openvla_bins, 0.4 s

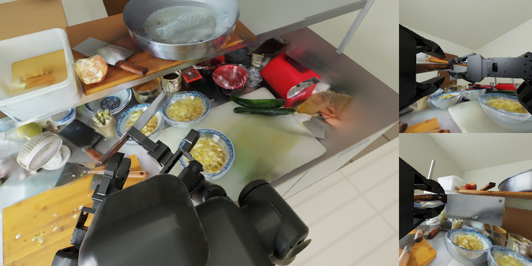R -217 2 710, -80 -54 26, 4 39 92, 30. L -236 75 677, 23 -90 37, 2 38 92, 57. Camera 819, 0 -55 -83

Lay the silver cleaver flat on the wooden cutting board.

128 128 128 128 128 128 0 126 121 131 128 128 128 151
